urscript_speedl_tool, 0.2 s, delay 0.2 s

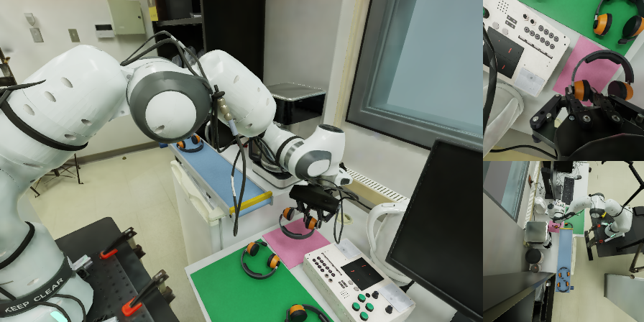R 235 583 594, 0 100 0, -83 0 56, 35. Camera 697, -1 50 87, 100 1 0

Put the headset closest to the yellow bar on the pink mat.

speedl(in_tool([-0.013, 0.006, 0.097, 0.00, 0.00, 0.00]), a=5)
rq_move(255)
